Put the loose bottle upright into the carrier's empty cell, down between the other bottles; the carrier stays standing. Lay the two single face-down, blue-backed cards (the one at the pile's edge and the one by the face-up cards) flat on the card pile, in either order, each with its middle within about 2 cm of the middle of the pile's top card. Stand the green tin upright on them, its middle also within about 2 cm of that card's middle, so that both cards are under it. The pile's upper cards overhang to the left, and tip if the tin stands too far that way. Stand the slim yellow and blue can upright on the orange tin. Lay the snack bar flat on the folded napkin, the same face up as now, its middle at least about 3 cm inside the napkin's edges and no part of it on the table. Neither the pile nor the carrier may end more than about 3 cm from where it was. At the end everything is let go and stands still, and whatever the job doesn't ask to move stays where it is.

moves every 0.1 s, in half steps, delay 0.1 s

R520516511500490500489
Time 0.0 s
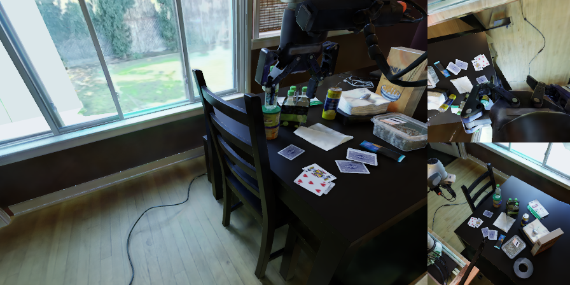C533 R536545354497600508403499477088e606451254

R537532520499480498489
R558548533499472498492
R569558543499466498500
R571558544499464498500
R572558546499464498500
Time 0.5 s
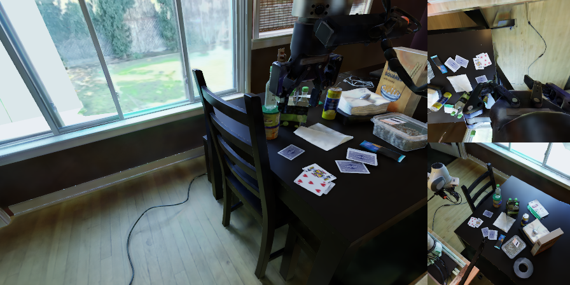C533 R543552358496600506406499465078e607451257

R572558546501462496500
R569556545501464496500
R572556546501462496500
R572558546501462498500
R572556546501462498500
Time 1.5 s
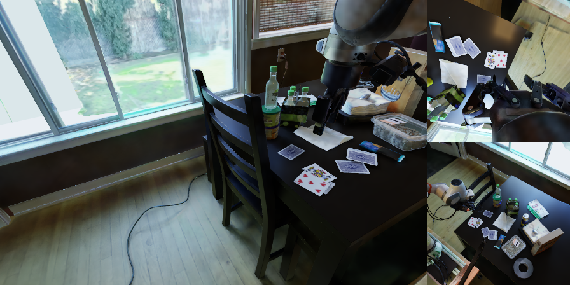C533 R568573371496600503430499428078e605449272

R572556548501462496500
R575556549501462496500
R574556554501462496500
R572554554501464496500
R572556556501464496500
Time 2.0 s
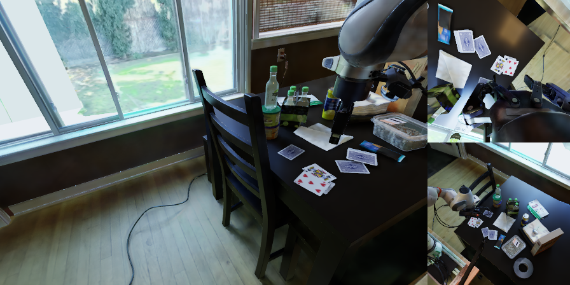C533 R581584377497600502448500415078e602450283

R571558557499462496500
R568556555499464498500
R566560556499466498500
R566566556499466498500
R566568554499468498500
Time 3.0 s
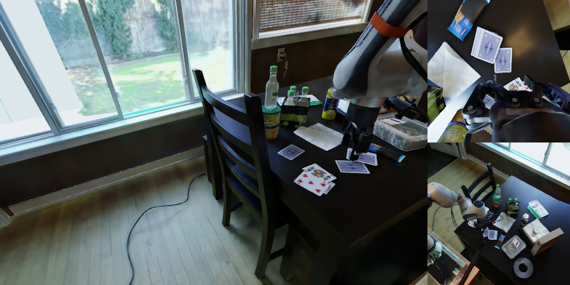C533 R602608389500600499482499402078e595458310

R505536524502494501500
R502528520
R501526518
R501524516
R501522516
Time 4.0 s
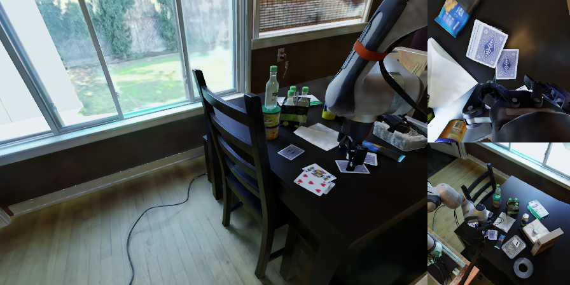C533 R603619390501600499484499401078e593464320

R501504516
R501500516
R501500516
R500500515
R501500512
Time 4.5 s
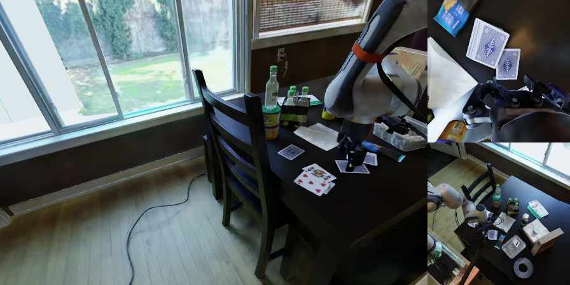C533 R603620391501600499484499401078e593464321

R502502508
hold
hold
hold
hold
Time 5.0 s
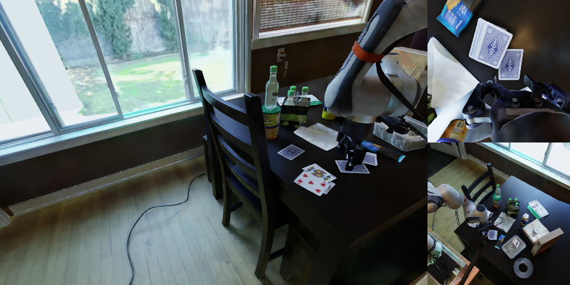C533 R603620392500600500485500401078e594465322

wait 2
R501504502
R503508503
R504514505500502500500
R504516505
R504518505
R501516504
R501516502
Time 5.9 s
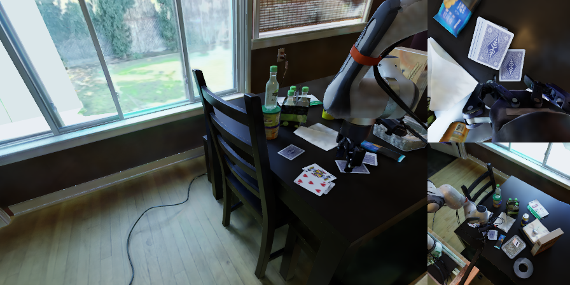C533 R603622392500600500484500401078e594466324

R501514502
R501514502
R501514502
R501514502
R501514502
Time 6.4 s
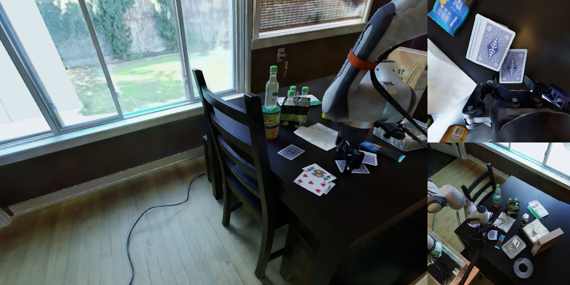C533 R603624393500600500484500401078e594468325

R502518499
R502522499
R500500500
hold
hold
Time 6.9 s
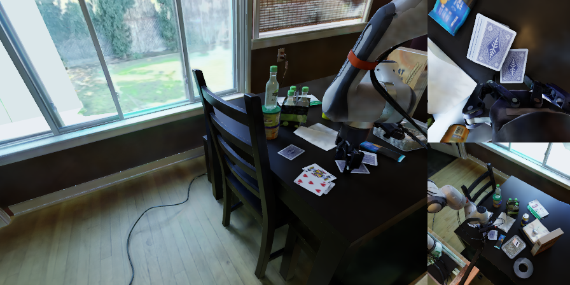C533 R603624393500600501484501401078e594468326

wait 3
R499498498
R499498498498500499475
R499498498498500499475
R501498498498500499477
R502504493498500499487
R502506493498500499491
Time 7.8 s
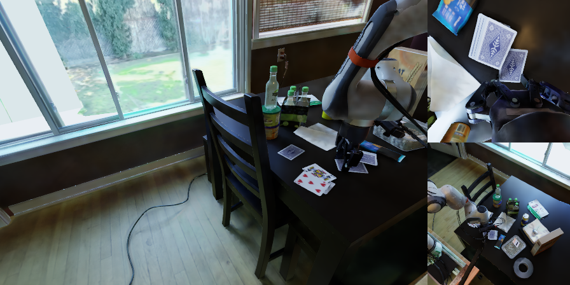C533 R603623394499600501484501401062e594467325

R502506493498500499491
R502506493498500499491
R502506493
R502506493
R502506493
R502506493
R502506493
R502506493
R502506493
R502506493
R502506493
R502506493
R502506493
R502506493
R501502496
R499498498496500501490
R494498495497506503490
R489498491497512503490
R484498488497518503490
R479498485497522503490
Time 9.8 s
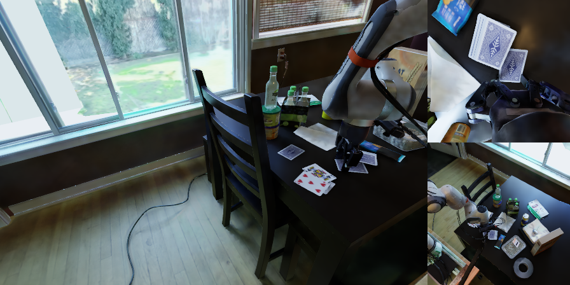C533 R603623394499600501482500402062e594467325

R479498485497518503490
R476498482497518503490
R473498479497520503490
R475498480497518503490
R474500476497520503490
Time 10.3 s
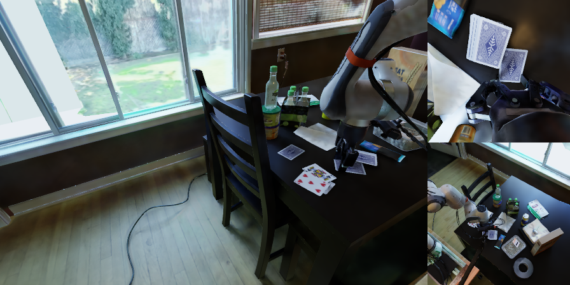C533 R601623393499600500473500404062e593467325

R474500474497520503490
R478496475499518502490
R480494475498512501490
R485492475498510501490
R487492477499508502490
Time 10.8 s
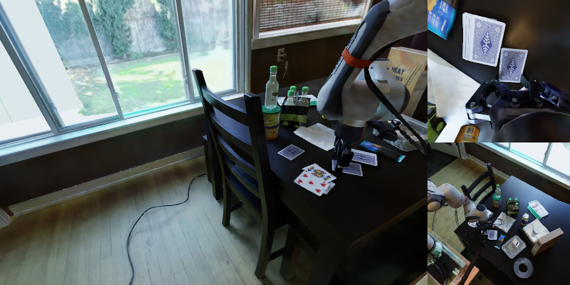C533 R599623393499600500466500406061e591467325

R489492478499506502490
R492488479499506502490
R492486479499506502490
R500500500500500500490
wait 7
R495478497
R490454495
R507442504500504500490
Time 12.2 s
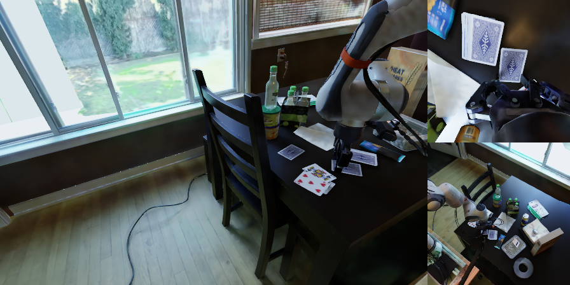C533 R598623393500600500466500406061e591467324

R523430516501508502490
R548436530501512502490
R567450539501514502490
R572464540499516502490
R569478538498514501490
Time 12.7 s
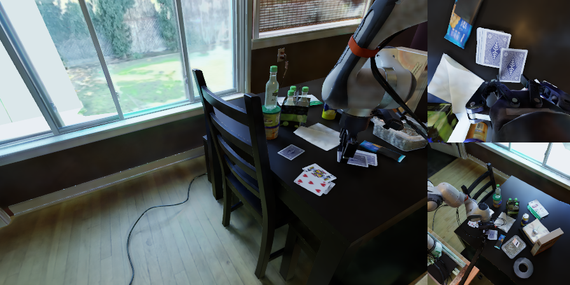C533 R605617398500600501462501407061e592465322

R560488535498512501490
R549496532498508501490
R539502526498506501490
R529500521
R519506515
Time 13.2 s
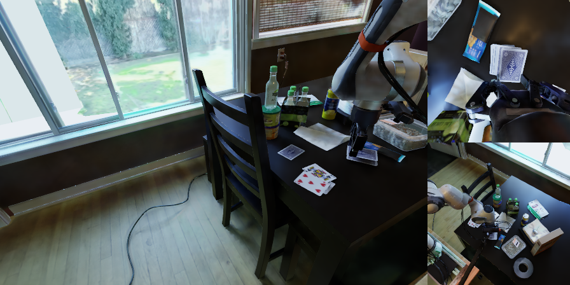C533 R615615403501600500456500410061e595467324

R512508511
R509510508
R506512507
R505512509
R503512510
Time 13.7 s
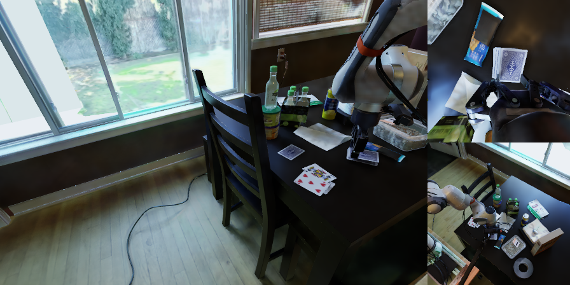C533 R617618403502600499456500410061e595469327

R501506512
R499500513
R499496511504502505490
R497494511506502505490
R496492509506502505490
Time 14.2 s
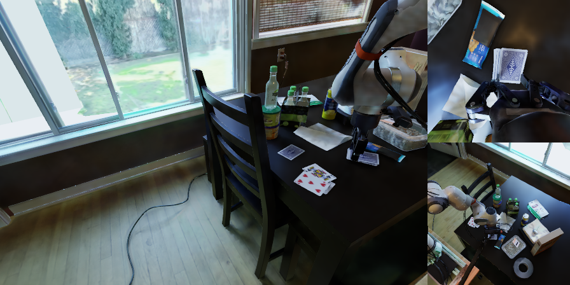C533 R618620404502600498456499410061e596470329

R498492509
R498492507
R499492502
R498494501
R497494497
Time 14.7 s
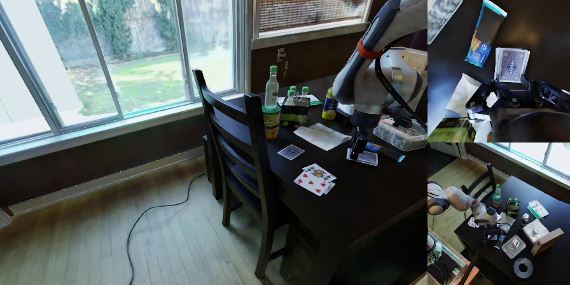C533 R618620405500600500455500411061e597471329

R497494497
R498496494
R498496494
R500498492
R500500492
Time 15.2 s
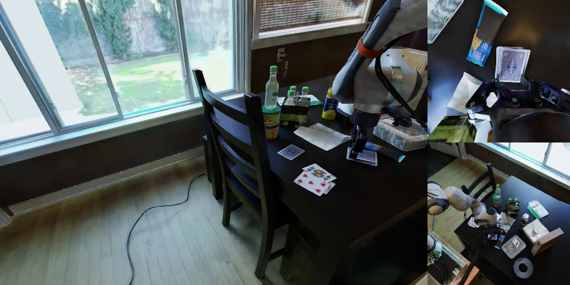C533 R618620406500600501455500411061e597470329

R500500494
hold
hold
hold
hold
R501500502500500500516
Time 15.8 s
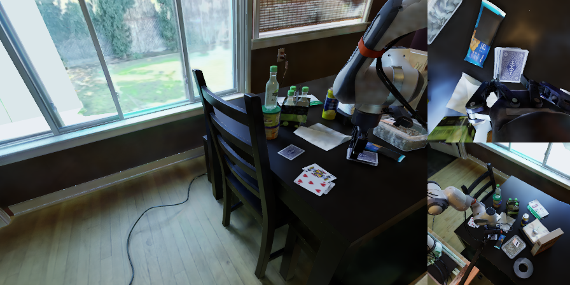C533 R617619405500600500455500411061e597470328

R500500500500500500516
R500500500500500500516
R500500500500500500508
hold
hold
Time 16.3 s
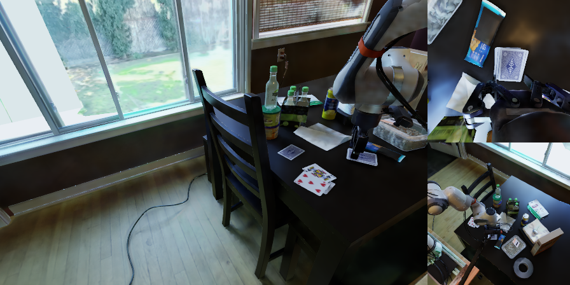C533 R617619405500600500455500411077e597469328

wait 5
R497474503500498500500
R491446505500494500500
R467444509498480499500
R446452507496464499500
R428472504493454498500
R420490504493450498500
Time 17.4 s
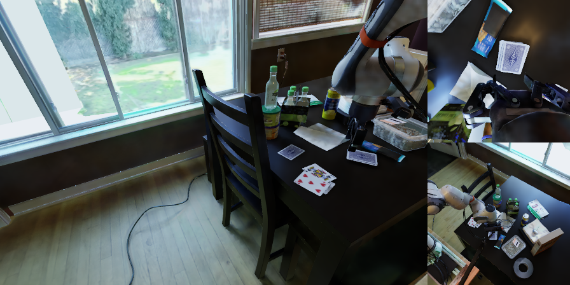C533 R613612408499600503464502407077e597467325

R419500507493450498500
R422504510493448498500
R425504515494448495500
R428504519494448495500
R427506521494448495500
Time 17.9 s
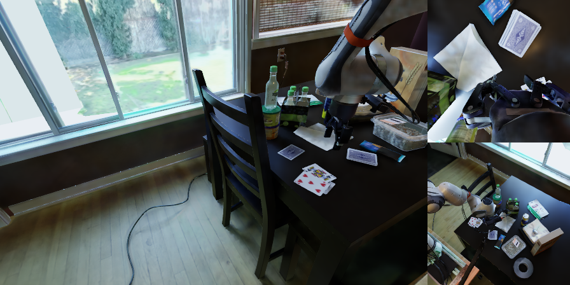C533 R597611410498600503496503400077e594466324

R428508523493448496500
R428512525493448496500
R429516527492448494500
R429522529492448494500
R427526529494448493500
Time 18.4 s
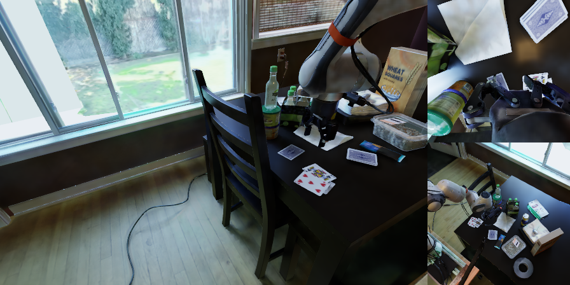C533 R582610413498600503528503404077e592467324

R431532528494450493500
R439536526494456493500
R450538523492462494500
R470532519492476494500
R485538515492484494500
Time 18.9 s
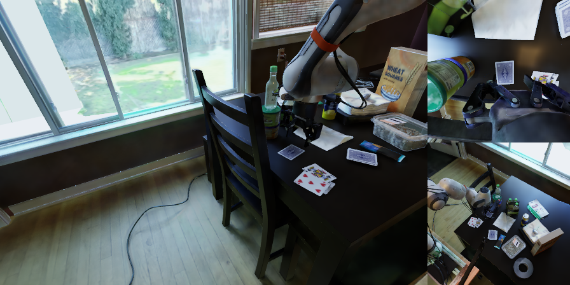C533 R570612416497600503554504416077e589470327

R495542512494490493500
R498544509494492493500
R496544509494494493500
R495542512494496495500
R493542512496496495500
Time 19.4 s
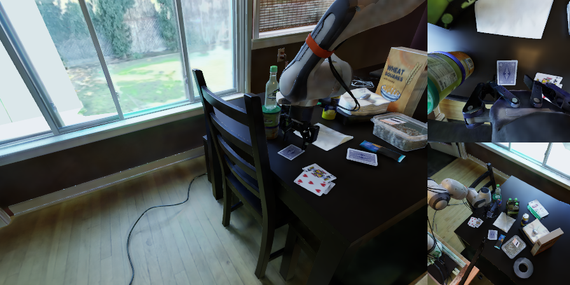C533 R568615416498600501558502419077e588473330

R493542512496496495500
R496540514496496495500
R496534514499496496500
R498528515
R498524513
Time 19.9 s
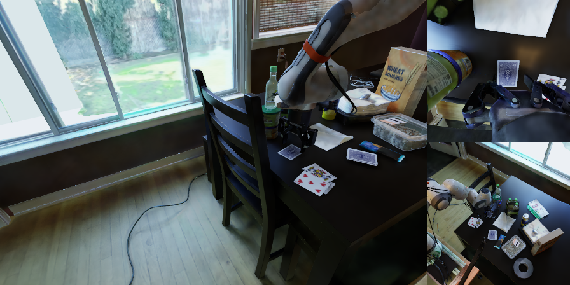C533 R568619416498600500559501419077e588474332

R498522513
R498522513
R498522513
R499520513
R498516509
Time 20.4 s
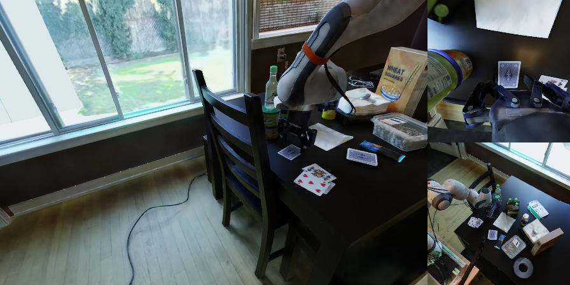C533 R568620417499600500560501420077e587475333

R500510506
R499502502
hold
R499494498
R501494496
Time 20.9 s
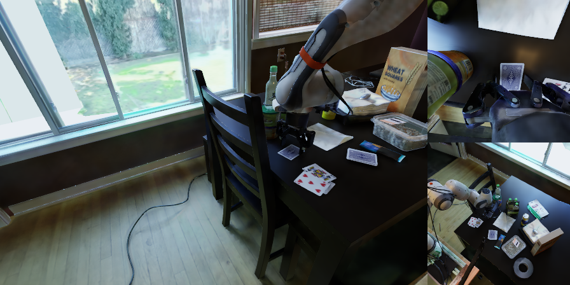C533 R567622419500600500560500420077e587478334

R501496496
R503496495
R503496495
R503496495
R503496495
R503496495
R503496495
R503496495
R503496495
R503496495
R503496495
R503498495
R503498495
